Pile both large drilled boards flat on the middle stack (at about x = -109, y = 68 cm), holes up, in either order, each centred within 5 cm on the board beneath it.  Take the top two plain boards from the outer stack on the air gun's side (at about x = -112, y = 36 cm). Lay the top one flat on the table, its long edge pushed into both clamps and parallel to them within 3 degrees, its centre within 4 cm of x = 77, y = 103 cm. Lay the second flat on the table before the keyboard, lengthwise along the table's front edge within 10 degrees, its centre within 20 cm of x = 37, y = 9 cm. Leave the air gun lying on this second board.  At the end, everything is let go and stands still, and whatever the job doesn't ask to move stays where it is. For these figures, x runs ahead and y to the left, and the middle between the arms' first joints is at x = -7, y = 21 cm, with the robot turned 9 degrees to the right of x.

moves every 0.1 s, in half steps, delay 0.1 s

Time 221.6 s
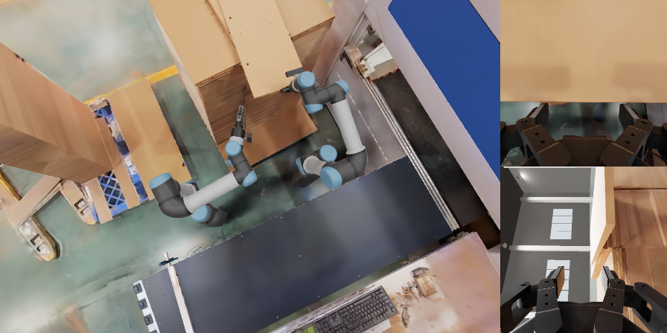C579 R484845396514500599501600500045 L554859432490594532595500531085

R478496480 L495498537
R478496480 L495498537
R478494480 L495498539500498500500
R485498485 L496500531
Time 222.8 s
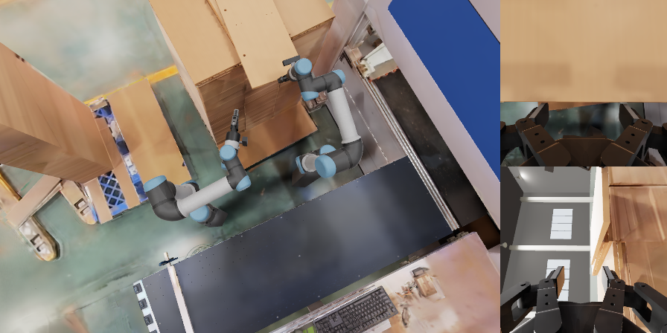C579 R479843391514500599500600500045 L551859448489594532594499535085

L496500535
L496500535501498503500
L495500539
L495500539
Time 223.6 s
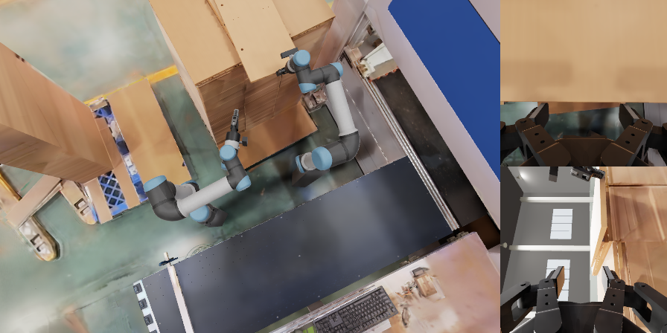C579 R479843391514500599500600500045 L548859460487594532593500537085

L494500534
L493500536500498500500
L495500539
L495500539
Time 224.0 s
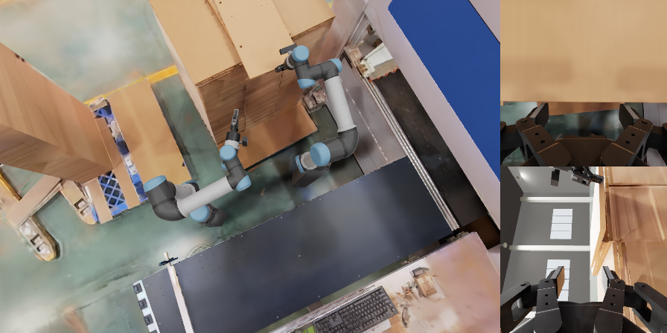C579 R479843391514500599500600500045 L547859465487594531592500538085

L495502539500498500500
L495502539
L495502539
L494500534
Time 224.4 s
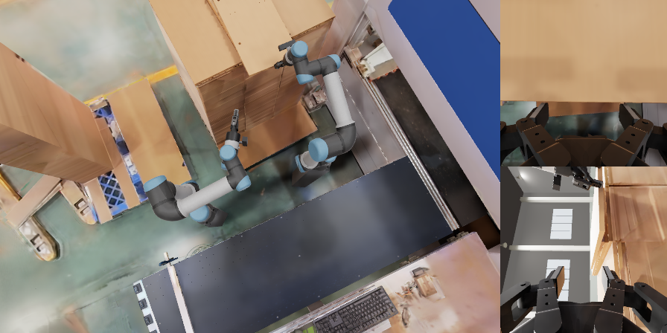C579 R479843391514500599500600500045 L546859471487594531592500540085

L494500534500498500500
L493500536
L495502539
L493502538
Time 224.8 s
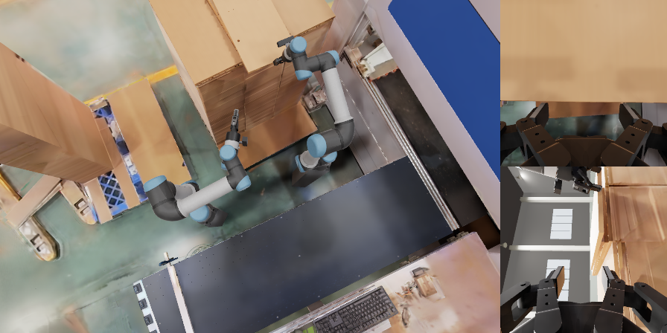C579 R479843391514500599500600500045 L544859476486594531591500541085

L493502538500498500500
L493502538
L493502538
L495502533500498500500
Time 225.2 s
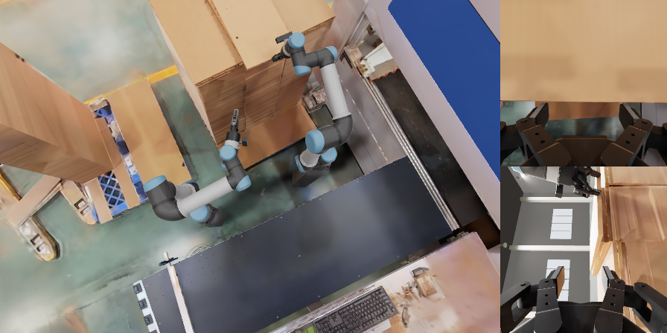C579 R479843391514500599500600500045 L543859482486594531591500542085

L494502534
L494502534
L493502538
L493504538500498500500
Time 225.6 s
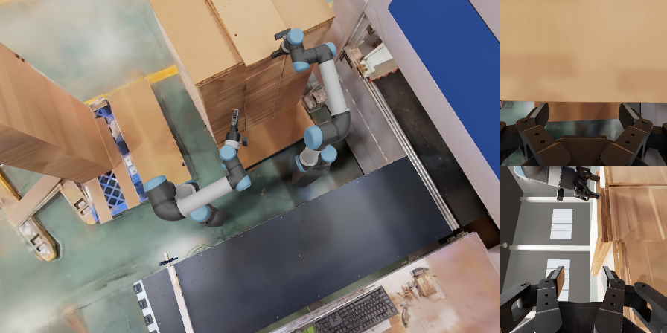C579 R479843391514500599500600500045 L541859486486594531590500543085

L493504538
L493504538
L493504538500498500500
L494504534
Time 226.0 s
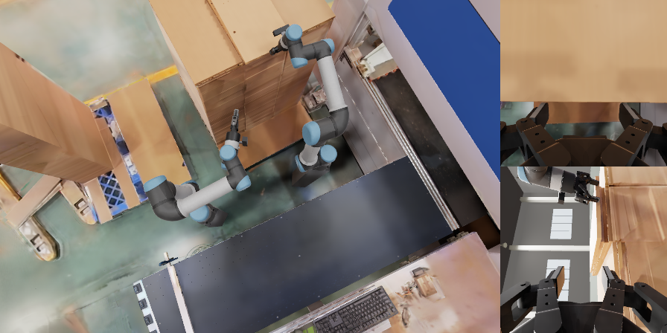C579 R479843391514500599500600500045 L539859493486594531590499544085

L494504534
L494502534499498502500
L493504538
L493504536
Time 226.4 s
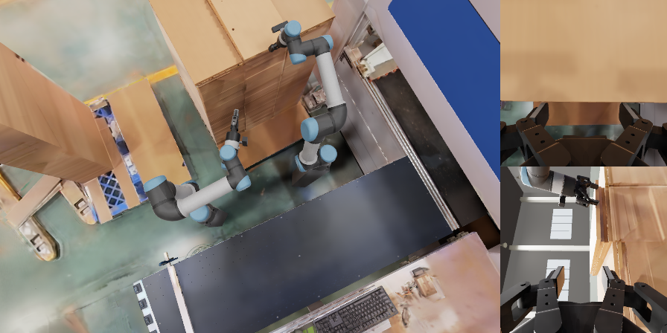C579 R479843391514500599500600500045 L538859498485594531589500545085

L491504537
L491504537500498500500
L491504537
L493504532
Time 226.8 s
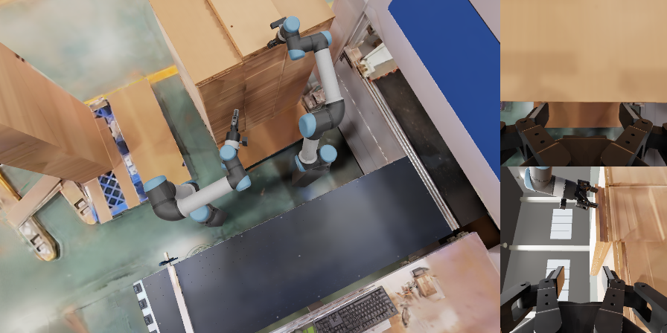C579 R479843391514500599500600500045 L536859503484594531589500546085

L502500512
L509494493
L515490480
L512492488
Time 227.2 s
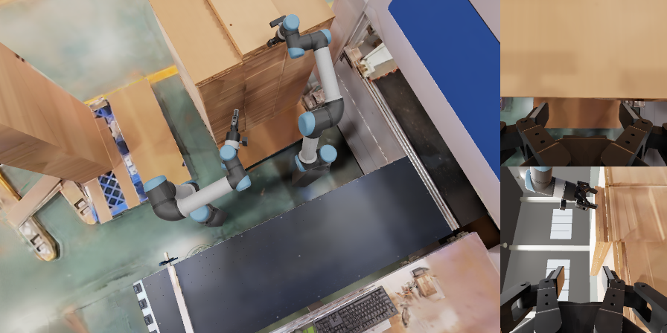C579 R479843391514500599500600500045 L536858505484594531589500546085

L509488493
L508482497
L508478497
L507480499
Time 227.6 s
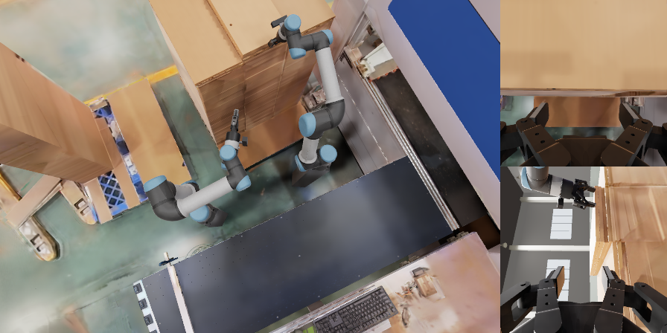C579 R479843391514500599500600500045 L537856503484594531589500546085

L504482500
L504484500
L504488502
L506490502
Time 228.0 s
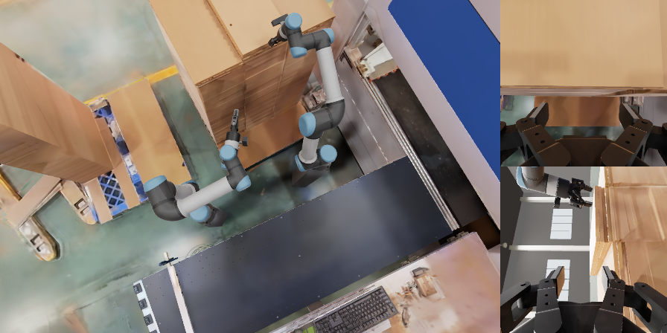C579 R479843391514500599500600500045 L537852502484594531589500546085

L506492502
L506492502
L504492502
L503492503
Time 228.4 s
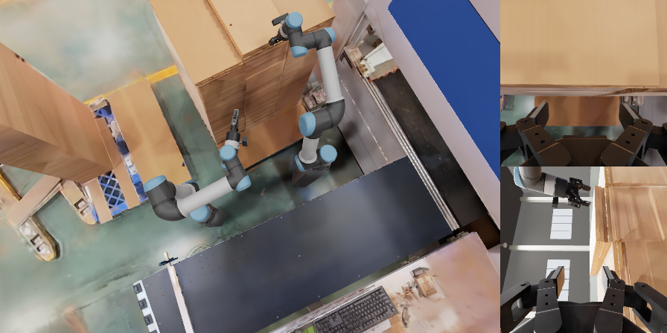C579 R479843391514500599500600500045 L538850502484594531589500546085

L503494503
L503496503
L504496502
L503496503
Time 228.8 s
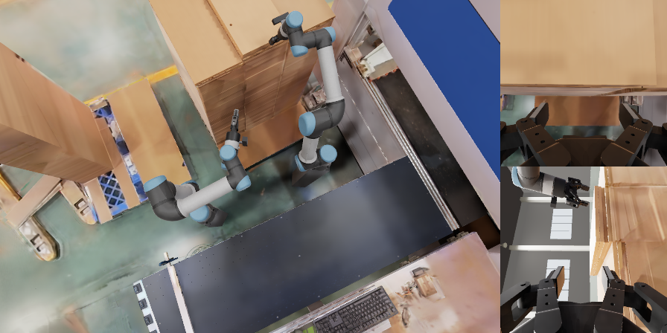C579 R479843391514500599500600500045 L538848501484594531589500546085

L503496503
L505498504
L505498504
L503496503
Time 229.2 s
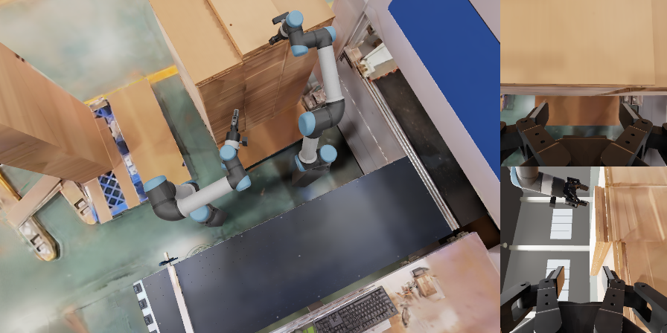C579 R479843391514500599500600500045 L538847501484594531589500546085

L503496503
L504496502
L504498502
L504496502
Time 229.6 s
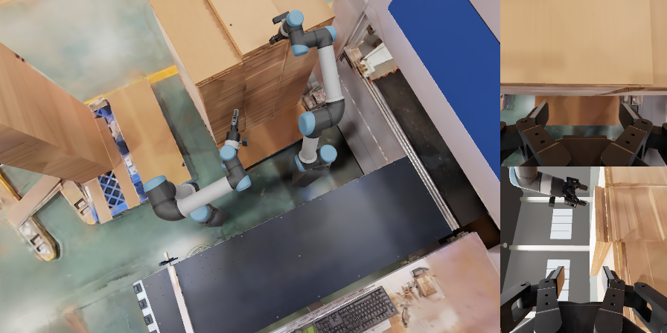C579 R479843391514500599500600500045 L538846501484594531589500546085

L503496503
L503496503
L503500503
L503502503
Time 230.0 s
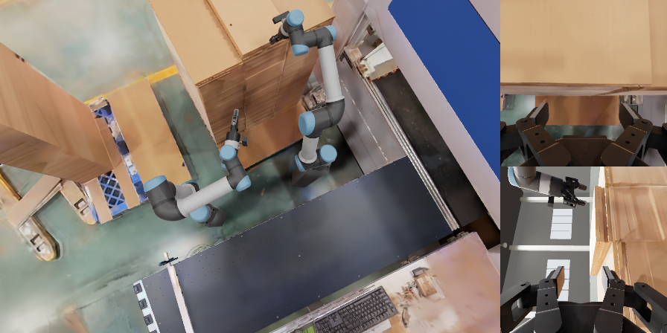C579 R479843391514500599500600500045 L538845501484594531589500546085

L503502503
L503502503
L503502503
hold
hold
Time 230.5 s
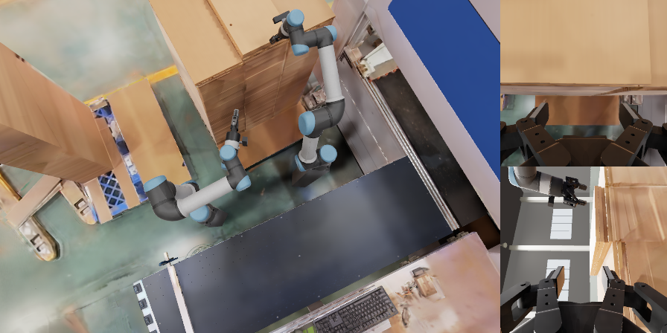C579 R479843391514500599500600500045 L538845501484594531589500546085

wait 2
R496502509
R486514533500498500500
R470528567
R449544600500494500500
